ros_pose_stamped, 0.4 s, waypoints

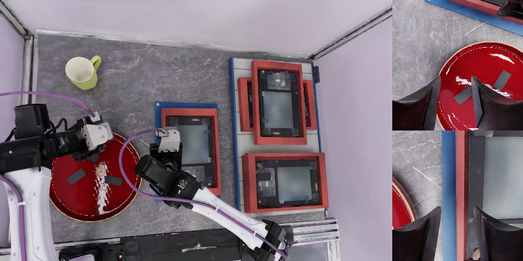R 332 86 80, 61 -1 -79, 4 -100 4, 44. L 375 275 177, 26 -72 -64, -94 -35 1, 40. Camera 307 171 900, 13 -23 -96, -1 -97 23
right_pose: {position: {x: 0.3322, y: 0.0858, z: 0.0799}, orientation: {x: 0.946, y: 0.024, z: 0.324, w: 0.013}}
right_gripper: {position: 0.0437}
left_pose: {position: {x: 0.3751, y: 0.2748, z: 0.1768}, orientation: {x: 0.746, y: -0.515, z: 0.345, w: 0.243}}
left_gripper: {position: 0.0402}

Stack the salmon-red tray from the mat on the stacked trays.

right_pose: {position: {x: 0.3416, y: 0.0835, z: 0.0498}, orientation: {x: 0.942, y: 0.028, z: 0.333, w: 0.014}}
right_gripper: {position: 0.0446}
left_pose: {position: {x: 0.3751, y: 0.2752, z: 0.1764}, orientation: {x: 0.746, y: -0.515, z: 0.345, w: 0.243}}
left_gripper: {position: 0.0405}
